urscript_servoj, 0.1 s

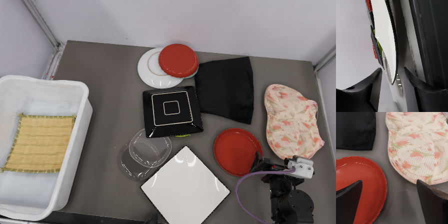R joints 2 77 2 65 10 3, 312 -319 80, 97 -13 -20, -13 -99 -2, 89. L joints -106 108 12 59 -60 59, 93 38 34, 72 -63 -31, -22 23 -95, 36. Camera 124 4 770, 41 4 -91, 10 -99 1
servoj([0.0265, 1.3426, 0.0273, 1.1386, 0.1691, 0.0460]) # right
rq_move(0) # right
servoj([-1.8566, 1.8879, 0.2068, 1.0294, -1.0412, 1.0243]) # left
rq_move(153) # left

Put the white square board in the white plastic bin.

servoj([-1.7999, 1.9583, 0.2212, 1.1427, -0.9863, 1.0746]) # left
rq_move(152) # left
